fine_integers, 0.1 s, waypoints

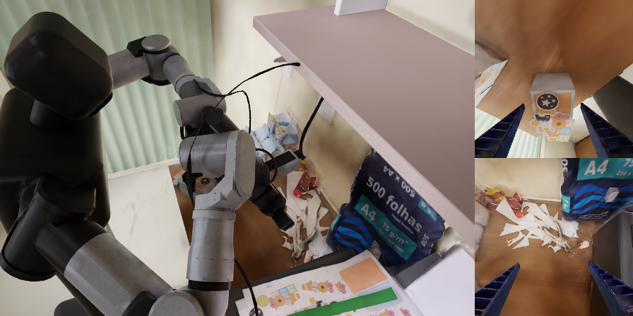R 441 -218 199, 57 9 -82, 14 -99 -1, 103. L 311 43 69, -3 2 -100, -74 -67 1, 86. Camera 189 -627 816, 24 68 -69, 94 -34 0
44134,-21825,19902,-29380,-2058,-9358,10340,31118,4283,6936,-28618,12769,604,8635

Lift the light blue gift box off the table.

44134,-21825,19902,-29380,-2058,-9358,10340,31014,4320,4916,-28580,12828,523,7772
